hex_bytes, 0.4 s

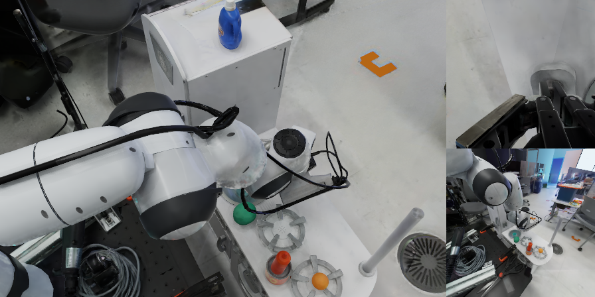R 200 1072 592, 17 94 30, -93 26 -28, 9. Camera 1133, 0 84 54, 100 0 0

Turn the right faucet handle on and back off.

7FE7F181080080080095A
